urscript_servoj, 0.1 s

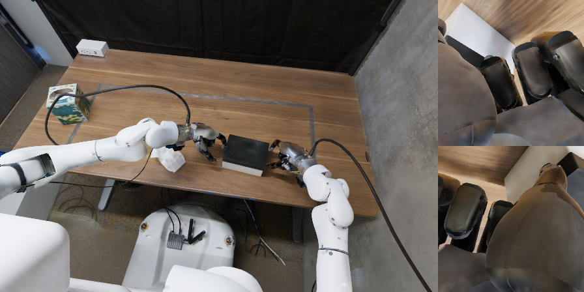R joints -79 -43 21 -106 -27 13 28, 468 -345 73, 6 42 -91, -99 15 0, 58, tips -26 -134 242, -25 -204 243, -3 -143 149, 20 -139 146, 38 -146 136. L joints 16 31 71 -112 22 36 -26, 453 -140 78, -24 -40 -89, 95 -28 -14, 58, tips -26 129 243, -27 198 243, -4 148 150, 15 150 144, 34 154 132. Camera 31 -214 876, 50 8 -87, 16 -99 0
servoj([-1.3761, -0.7430, 0.3598, -1.8514, -0.4757, 0.2291, 0.4809]) # right
rq_move(100) # right
set_thumb([-0.026, -0.134, 0.242]) # right
set_index([-0.025, -0.204, 0.243]) # right
set_middle([-0.003, -0.143, 0.149]) # right
set_ring([0.020, -0.139, 0.146]) # right
set_little([0.038, -0.146, 0.136]) # right
servoj([0.2828, 0.5416, 1.2453, -1.9553, 0.3803, 0.6335, -0.4492]) # left
rq_move(100) # left
set_thumb([-0.026, 0.129, 0.243]) # left
set_index([-0.027, 0.198, 0.243]) # left
set_middle([-0.004, 0.148, 0.150]) # left
set_ring([0.015, 0.150, 0.144]) # left
set_little([0.034, 0.154, 0.132]) # left

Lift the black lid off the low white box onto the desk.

servoj([-1.3725, -0.7328, 0.3435, -1.8838, -0.4885, 0.1985, 0.4825]) # right
rq_move(95) # right
servoj([0.2775, 0.5113, 1.2558, -1.9357, 0.3898, 0.6478, -0.4498]) # left
rq_move(94) # left
